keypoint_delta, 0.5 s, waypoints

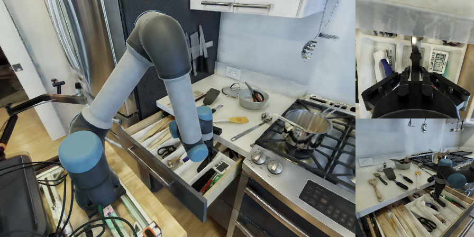R 128 741 693, 11 99 3, 77 -7 -63, 29. Camera 632, -2 58 82, 100 3 0

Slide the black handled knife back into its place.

R501496500516500489486502513
